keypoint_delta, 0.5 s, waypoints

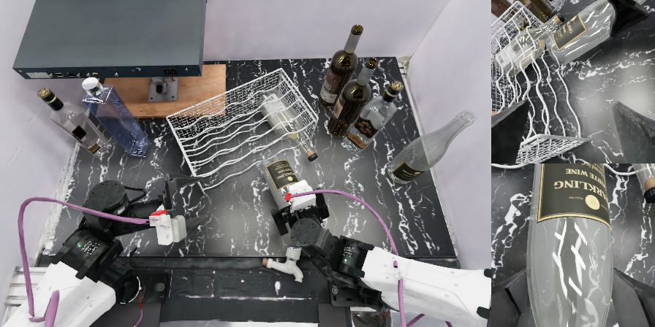R 115 723 217, -26 43 86, 91 -18 37, 78. L -112 604 192, 93 22 28, 12 54 -83, 86. Camera 789, -2 91 42, 100 2 0

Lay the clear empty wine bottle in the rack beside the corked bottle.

R489499535533489514458505486 L500499501500504495500498502
